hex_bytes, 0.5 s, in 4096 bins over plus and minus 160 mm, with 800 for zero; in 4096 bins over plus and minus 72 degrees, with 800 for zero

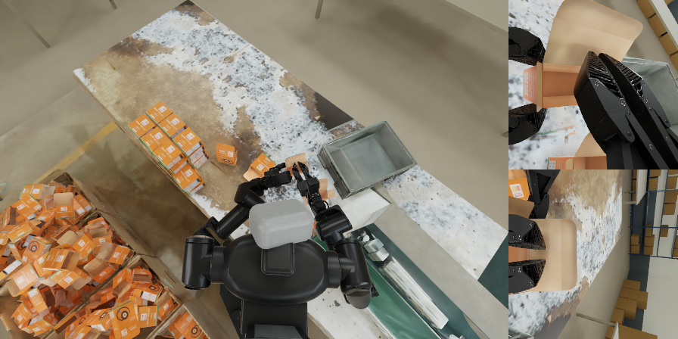R 193 1089 464, -24 29 92, 95 -11 29, 12. L 166 1175 462, 64 60 48, 30 38 -87, 46. Camera 1334, -1 93 37, 100 1 0

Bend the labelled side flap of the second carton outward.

72D8037D88037FE80301180080080080080080086B
